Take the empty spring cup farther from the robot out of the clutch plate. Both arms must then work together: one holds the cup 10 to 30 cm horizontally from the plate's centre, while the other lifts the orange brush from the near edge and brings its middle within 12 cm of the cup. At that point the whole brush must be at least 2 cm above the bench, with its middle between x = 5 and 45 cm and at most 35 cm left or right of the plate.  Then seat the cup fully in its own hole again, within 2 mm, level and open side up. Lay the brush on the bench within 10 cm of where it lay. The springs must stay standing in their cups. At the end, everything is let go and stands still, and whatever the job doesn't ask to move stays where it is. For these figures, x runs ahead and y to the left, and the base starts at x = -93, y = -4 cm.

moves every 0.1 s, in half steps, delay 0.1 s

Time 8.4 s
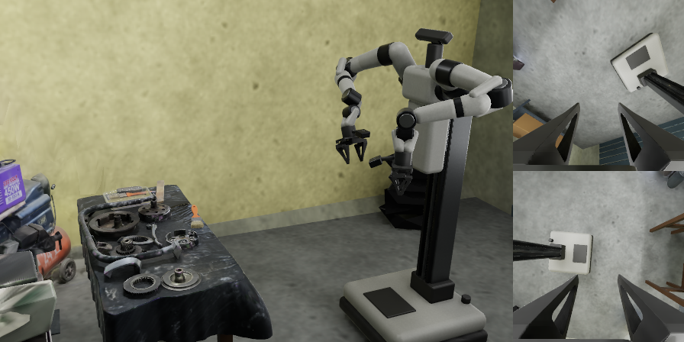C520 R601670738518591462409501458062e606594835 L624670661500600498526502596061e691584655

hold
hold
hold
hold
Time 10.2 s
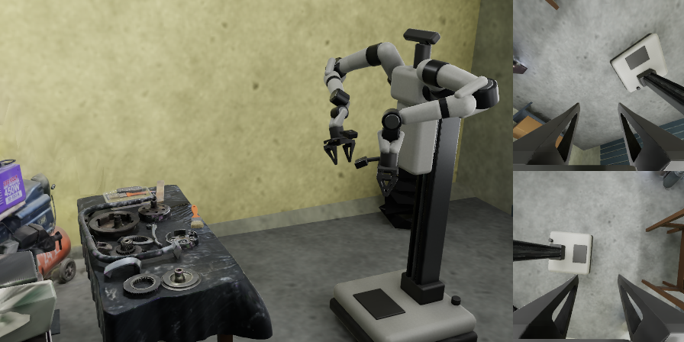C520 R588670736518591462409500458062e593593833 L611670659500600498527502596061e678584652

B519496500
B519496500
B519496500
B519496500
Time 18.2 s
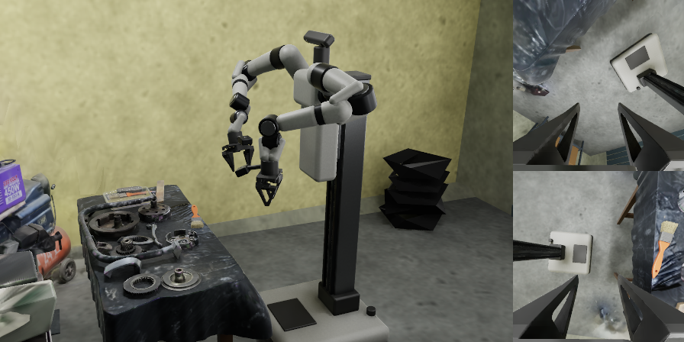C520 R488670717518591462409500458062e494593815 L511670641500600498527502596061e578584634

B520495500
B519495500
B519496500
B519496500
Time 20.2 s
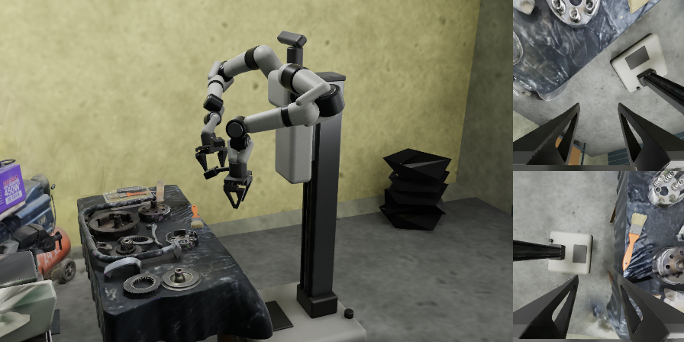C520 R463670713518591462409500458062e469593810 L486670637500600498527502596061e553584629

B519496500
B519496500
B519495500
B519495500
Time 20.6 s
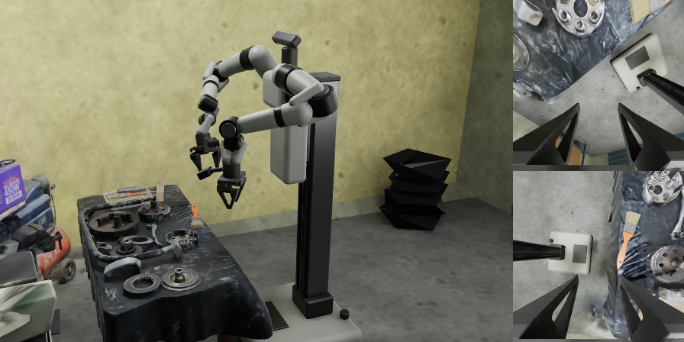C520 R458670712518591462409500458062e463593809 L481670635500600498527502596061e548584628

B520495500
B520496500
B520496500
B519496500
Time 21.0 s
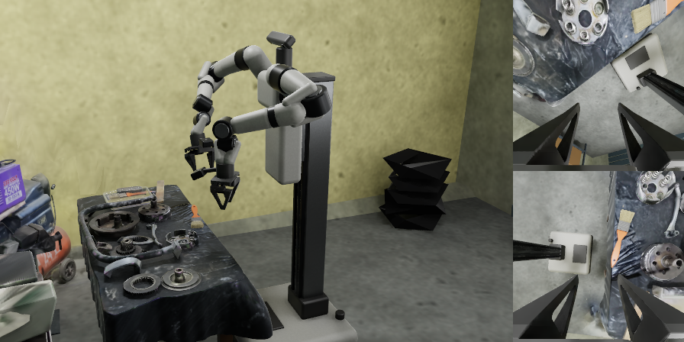C520 R453670711518591462409500458062e459593808 L476670635500600498527502596061e543584628

B519496500
B519496500
B519496500
B520496500
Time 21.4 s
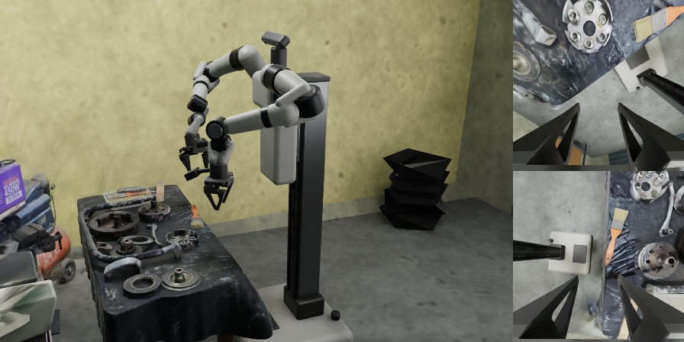C520 R448670710518591462409500458062e453593807 L471670634500600498527502596061e538584627

B520496500
B520495500
B520495500
B519495500
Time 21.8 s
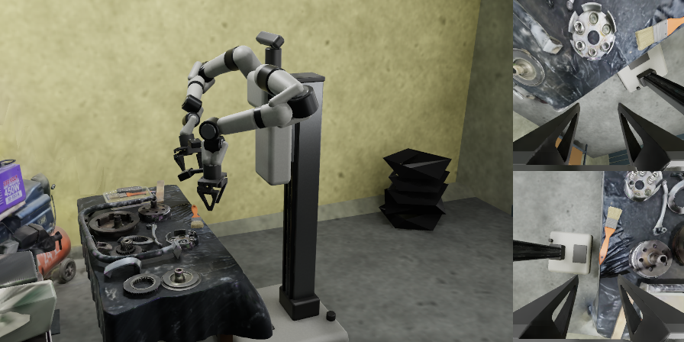C520 R443670709518591462409500458062e449593806 L466670633500600498527502596061e533584626

B519496500
B519496500
B519496500
B519496500
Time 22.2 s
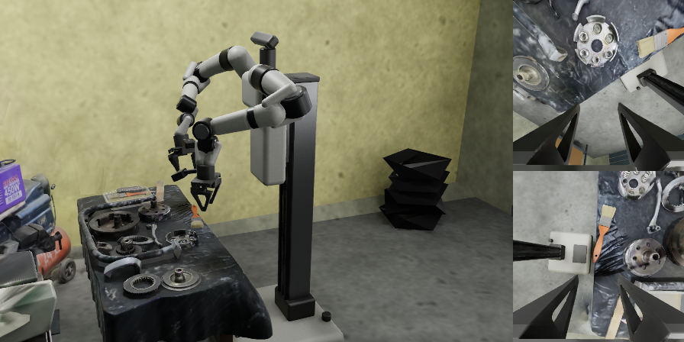C520 R438670708518591462409500458062e444593806 L461670632500600498527502596061e528584625

B519496500
B520496500
B520496500
B520496500
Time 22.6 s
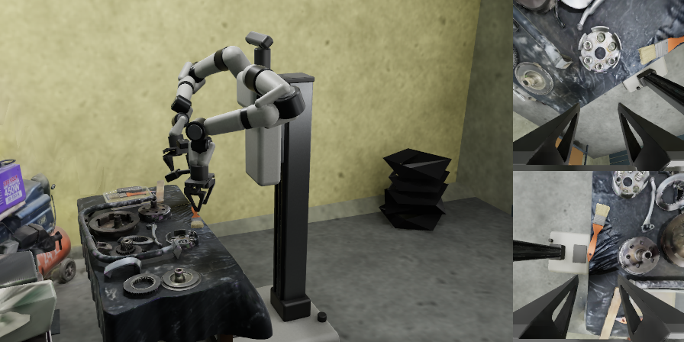C520 R433670707518591462409500458062e439593805 L456670631500600498527502596061e523584624

B520495500
B519495500
B519495500
B519496500
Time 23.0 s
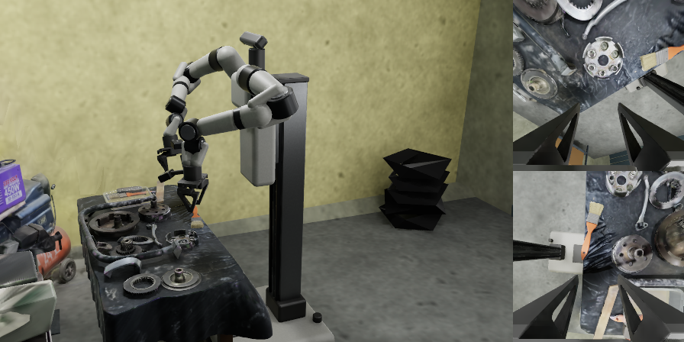C520 R428670707518591462409500458062e434593804 L451670630500600498527502596061e518584623

B519496500
B519496500
B515497500
B510497500
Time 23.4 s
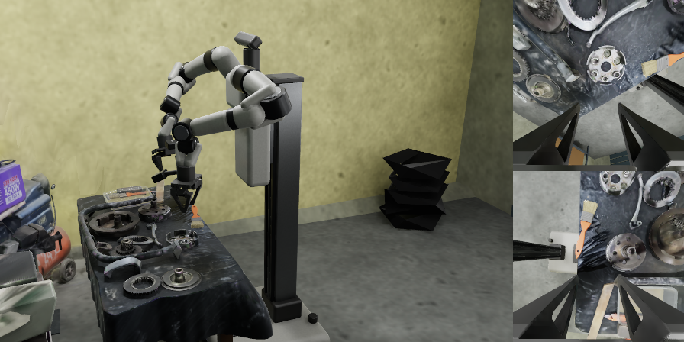C520 R424670706518591462409500458062e430593803 L447670629500600498527502596061e514584622

B505498500
hold
hold
hold
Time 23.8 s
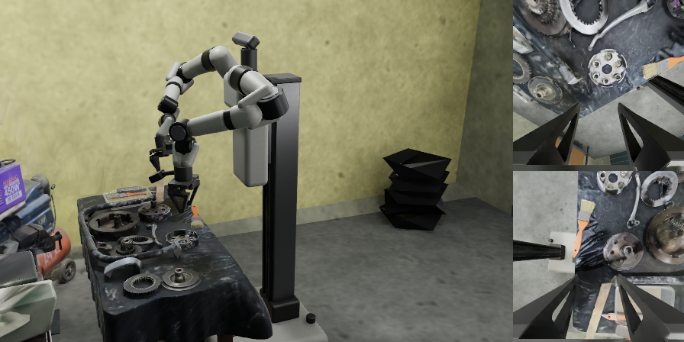C520 R422670705518591462409500458062e428594802 L445670629500600498527502596061e512585622

R521516488500508500495 L488516509500500500493
R542534477501514498495 L478534520500500500493
R567542467499514496494 L473548528502500501485
R574540465498514495500 L476552536503502497490
R570538465498514495500e494566464 L474550531503502499495
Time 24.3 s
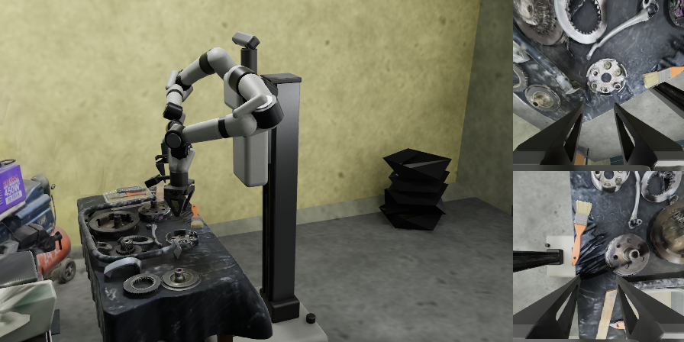C520 R429678701511591460405498469054e426604798 L440678632499600498527502596043e507592621

R548524479499508496500e494530475 L483530524e473518505
R539524480501508498500 L485532518501502498489e472512507
R533530478499514502500 L473530511497502501489
R554534475499512496500 L462532516499502504494
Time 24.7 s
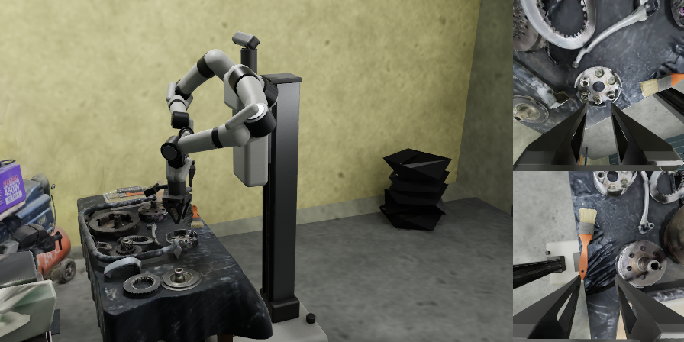C520 R436682697508591459403498476054e426612794 L438685636501600500527500596034e502597622

R547528481500510494500 L476530519
R529528489501506496495 L490530509
R519528494501504498495 L495524502e485502505
R508524496 L496522501e488494504
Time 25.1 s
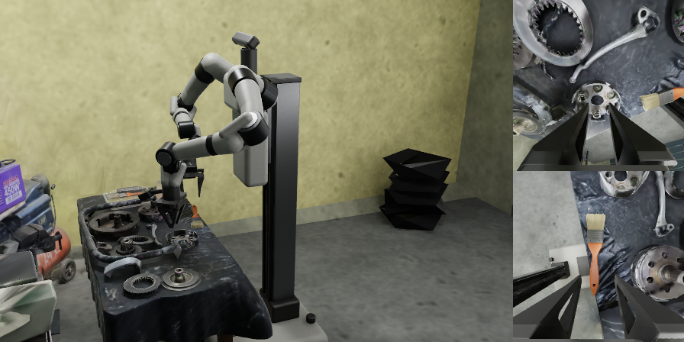C520 R443689693508591458402500482051e428624790 L434691639500600501528499596031e498603623

R510520497 L494514498
R508516496 L488506498
R506512494 L495510502
R506512494498502499500 L497512503
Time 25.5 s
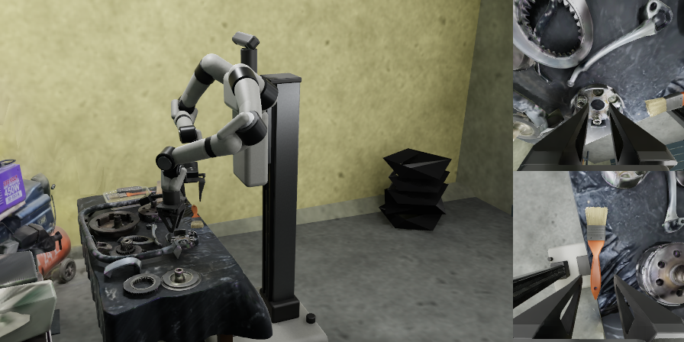C520 R444693693508591459402501482050e430627789 L433694639500600499528501596031e496603624

R506514496e515522501 L499514504
R506512496e515522501 L501512504
R506504496 L501508504
R503498497 L501504503e496492501
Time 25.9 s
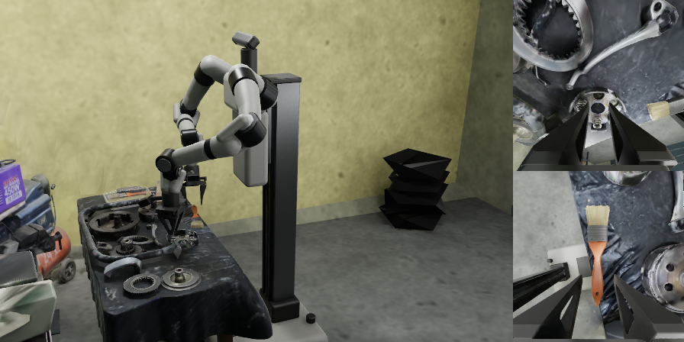C520 R445695693508591458401501483050e431629789 L433696639500600499528501596031e496604624

R501496498 Le496492501
R501496498
L495496502
L495496502
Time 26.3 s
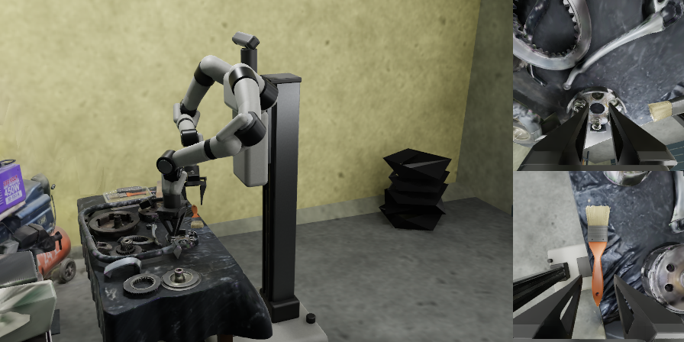C520 R445696693508591458401501483050e431630789 L434697639500600499528501596031e495604624

L499498504
hold
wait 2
L501502498500502500500
L503508497
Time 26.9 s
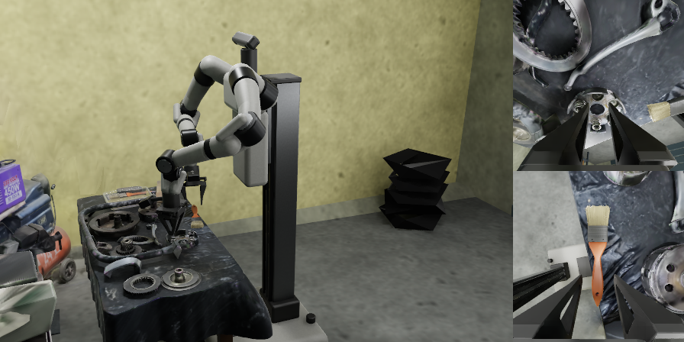C520 R445696693508591458401501483050e431630789 L433697640500600500528500596031e495604624

L500510494
L504516495498502499500
L506518496
L507514498
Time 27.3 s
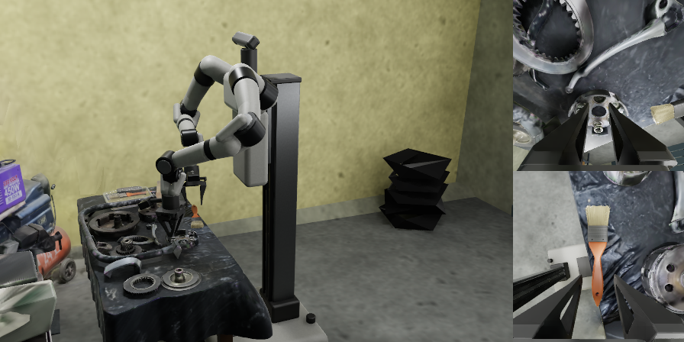C520 R445696693508591458401501483050e431630789 L433698639500600500529501596031e495604624

L505512498
L503514499
L504518499
L504514501
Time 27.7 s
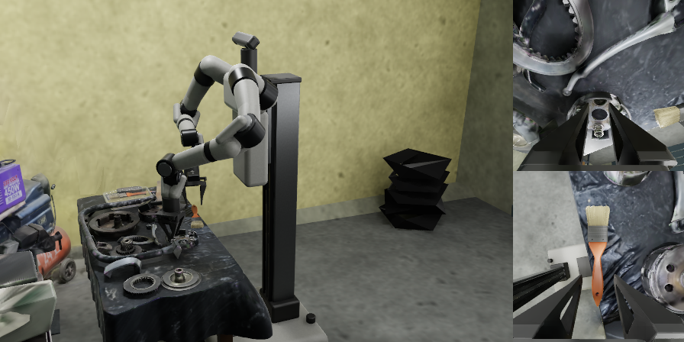C520 R445695693508591458401501483050e431630789 L433700639500600499529501596031e495605625

L504510499
L503508499
L504508499
L504506499
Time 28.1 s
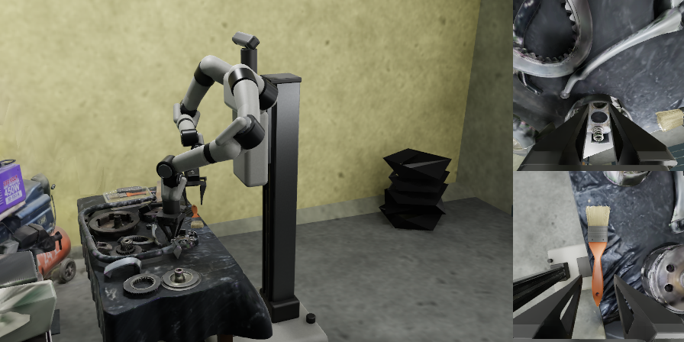C520 R445695693508591458401501483050e431630789 L433702639500600500529500596031e495606625

L504506499
L503506497
L503508497
L504508499
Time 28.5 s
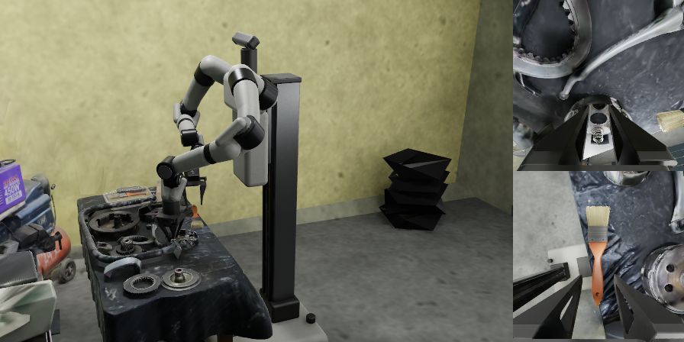C520 R445695693508591458401501483050e431630789 L433702639500600500529500596031e494607625

L504508499
L504506499
L503504497
L500500500
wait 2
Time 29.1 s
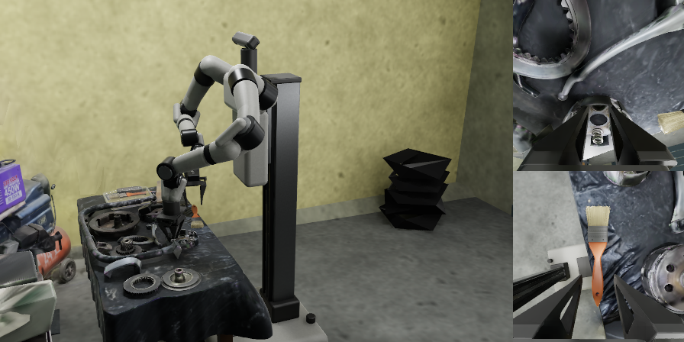C520 R445695693508591458401501483050e431630789 L433703639500600500529500596031e494607625

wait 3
L503502497
L506502496
L506502496
L506502496
L505500498
L505502498
L505502498
L504502499
L504500499
L504500499
L504502499502500501495
L504502499502500501495
L503500499500498500491
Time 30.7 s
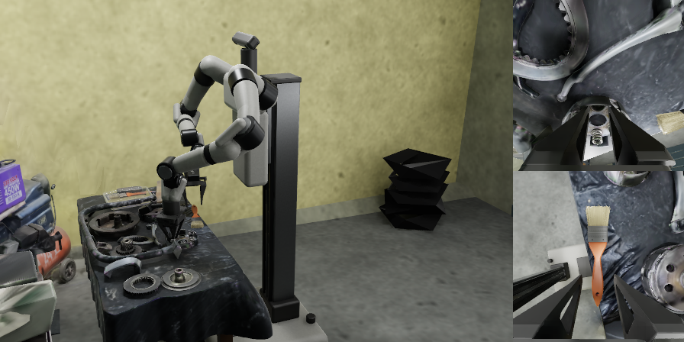C520 R445695693508591458401501483050e431630789 L432703639499600500530500595027e494607625

L503500499501498498491
L504500499501498498491
L503500497501498498491
L503500497501498498495
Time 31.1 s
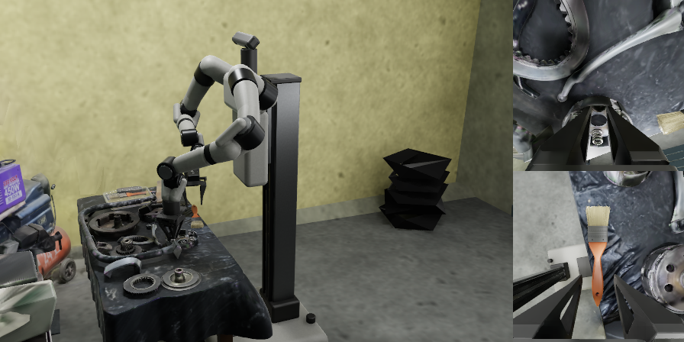C520 R445695693508591458401501483050e431630789 L432703639499600500530500595023e495607625

L503500497501498498495
R502504501 L506500494501498498495
R502508501502502501500 L509498493501498498505
R501512503 L508494494
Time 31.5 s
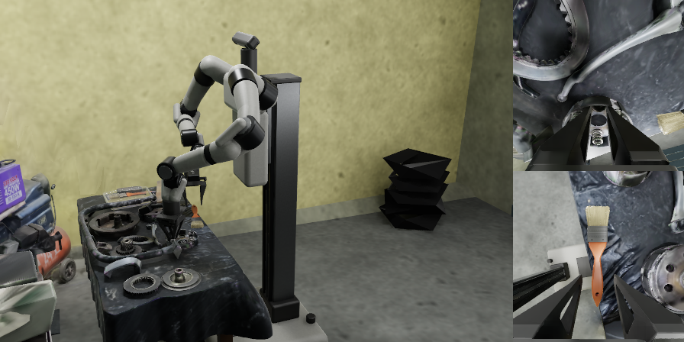C520 R446696692508591458401501483050e431630789 L432703639499600500530500595023e495607625

R501516504 L508490494
R496518505 L507484498
R498516506e513514505 L503478499
R501514503e513514505 L500454500
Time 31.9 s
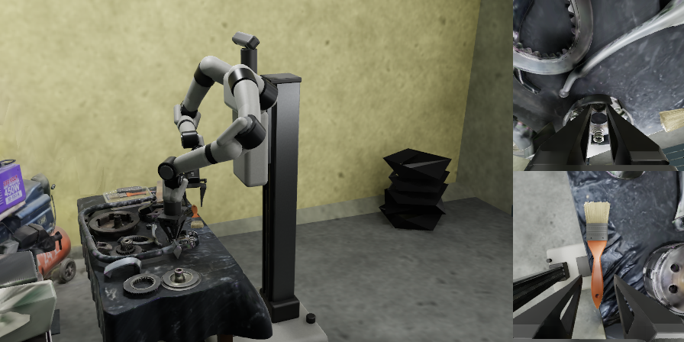C520 R445698693507591459401500484050e432631789 L434702638500600500529500596023e495606625

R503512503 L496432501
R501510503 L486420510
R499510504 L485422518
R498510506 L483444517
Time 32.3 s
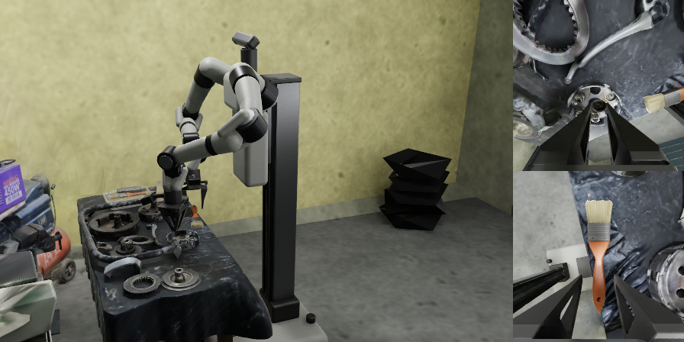C520 R446700693507591459401500484050e434633789 L435690641502600501529499596023e496600624

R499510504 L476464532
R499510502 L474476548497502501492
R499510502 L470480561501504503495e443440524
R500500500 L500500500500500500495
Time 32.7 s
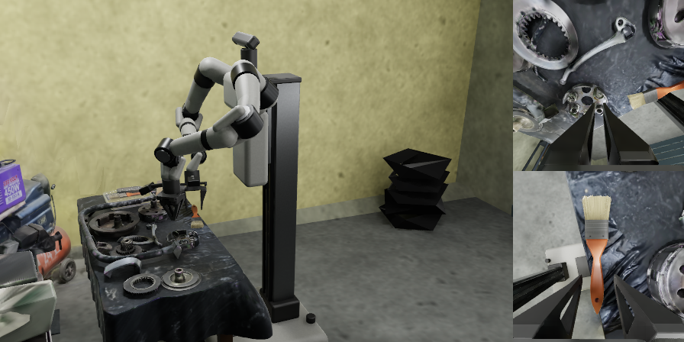C520 R445700693507591459401500484050e434633789 L434688648503600500530499595011e493598625

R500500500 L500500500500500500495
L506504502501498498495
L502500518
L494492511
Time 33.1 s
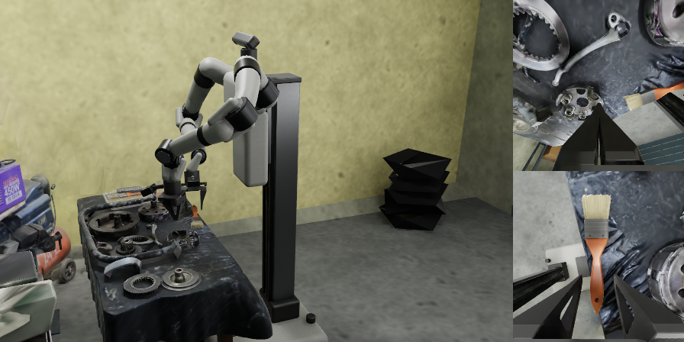C520 R445701693507591459401500484050e434633789 L434689649504600500530499595000e490593626

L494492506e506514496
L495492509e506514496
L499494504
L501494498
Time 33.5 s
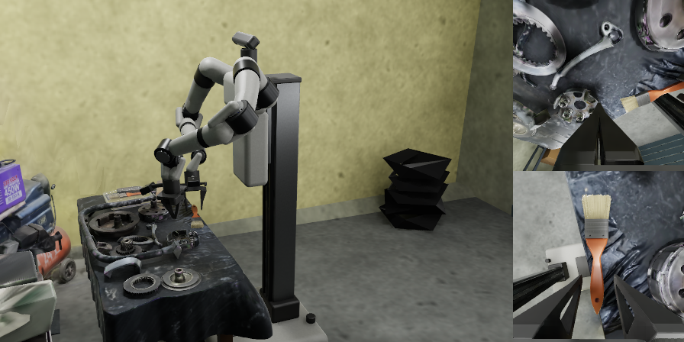C520 R445701693507591459401500484050e434633789 L434689651504600502531497595000e490595626

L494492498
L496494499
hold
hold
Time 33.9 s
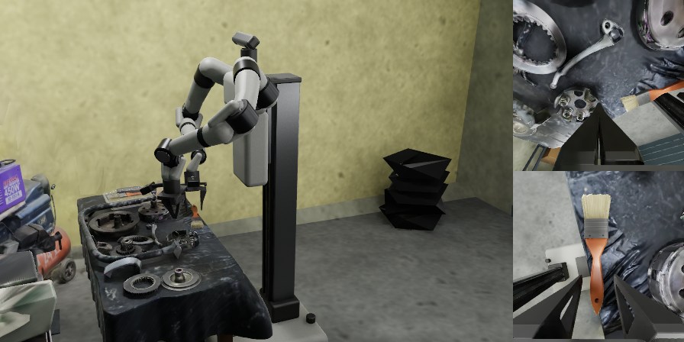C520 R445701693507591459401500484050e434633789 L433688651503600502530498595000e490595626

hold
hold
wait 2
L502504488499504504515
L504508478498508506515
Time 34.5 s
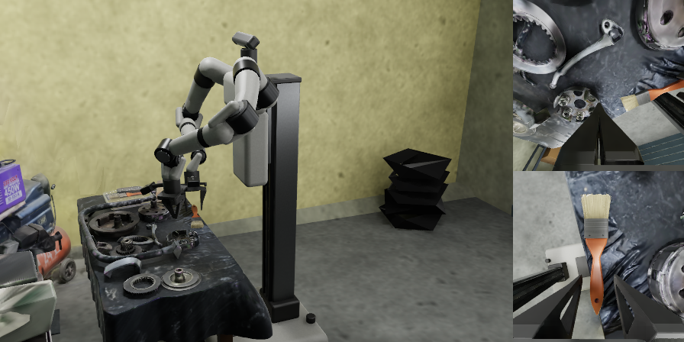C520 R445701693507591459401500484050e434633789 L434689650503600501531498595004e491595626

L503510473499508504512
L502508482501506504500
L500504494
L501508496e497488503
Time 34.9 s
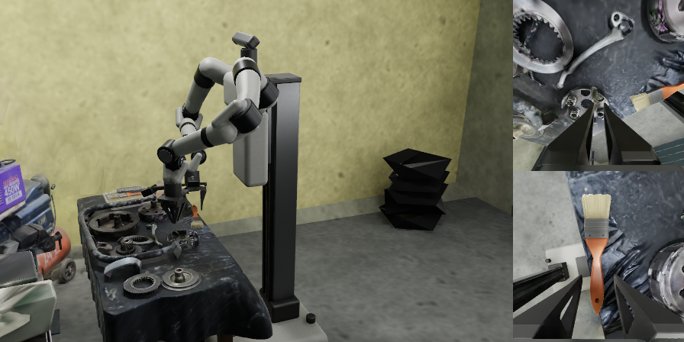C520 R445701693507591459401500484050e434633789 L434690646500600500535500594015e493594625

L500512500e492492504
L498512495
L490510499501504504500
L494512498
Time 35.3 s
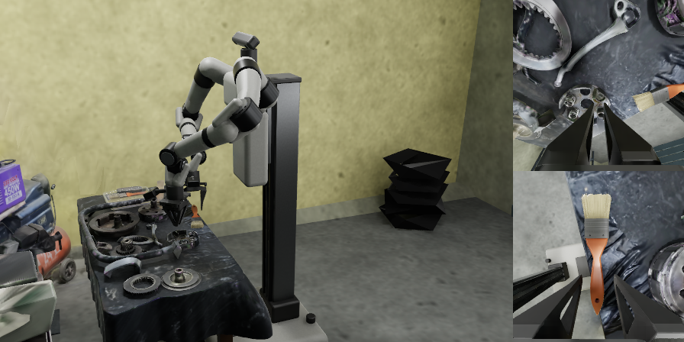C520 R445701693507591459401500484050e434633789 L435692645500600500535500594015e493593625

L498508499
hold
hold
hold
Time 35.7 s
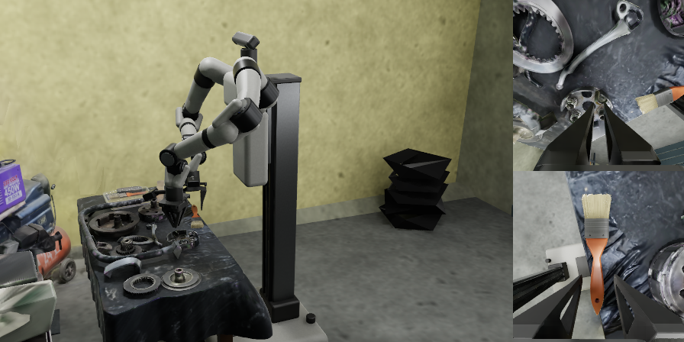C520 R445701693507591459401500484050e434633789 L435693645499600500536501593015e493594625

hold
hold
hold
hold
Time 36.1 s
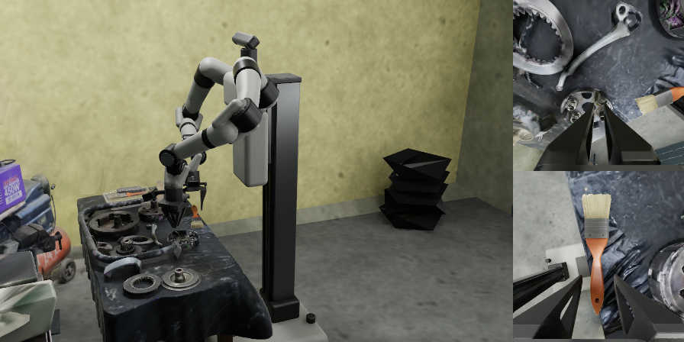C520 R445701693507591459401500484050e434633789 L434693645499600500536500593015e493594625

L504502495500500500506
L507504492500500500506
L510506489
L509504493
L506508494
